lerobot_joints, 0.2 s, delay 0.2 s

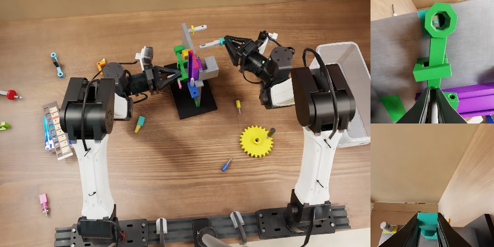R joints 2 129 57 71 -38 85, 522 -122 124, 76 65 -1, 2 -5 -100, 18. L joints -6 137 61 78 73 -81, 435 42 100, 20 -98 1, -18 -2 98, 8. Camera -41 47 891, 37 -2 -93, -8 -100 -1
{"right_j1.pos": 2.1, "right_j2.pos": 129.3, "right_j3.pos": 57.5, "right_j4.pos": 70.8, "right_j5.pos": -38.1, "right_j6.pos": 85.4, "right_grip.pos": 19, "left_j1.pos": -5.9, "left_j2.pos": 137.3, "left_j3.pos": 61.2, "left_j4.pos": 77.8, "left_j5.pos": 72.9, "left_j6.pos": -80.9, "left_grip.pos": 8}

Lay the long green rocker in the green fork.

{"right_j1.pos": 3.6, "right_j2.pos": 133.3, "right_j3.pos": 60.7, "right_j4.pos": 72.1, "right_j5.pos": -38.2, "right_j6.pos": 88.9, "right_grip.pos": 0, "left_j1.pos": -5.9, "left_j2.pos": 137.3, "left_j3.pos": 61.2, "left_j4.pos": 77.8, "left_j5.pos": 72.9, "left_j6.pos": -80.9, "left_grip.pos": 6}
